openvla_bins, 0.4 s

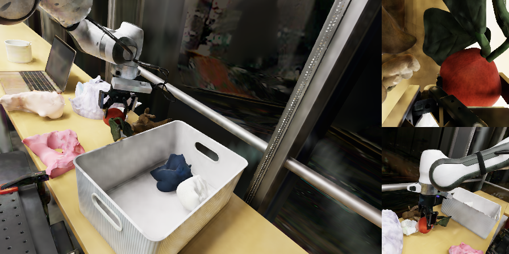R -298 -40 904, -31 88 37, -80 -3 -60, 70. Camera 538, 22 -85 -48

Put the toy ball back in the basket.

170 84 57 117 170 149 86
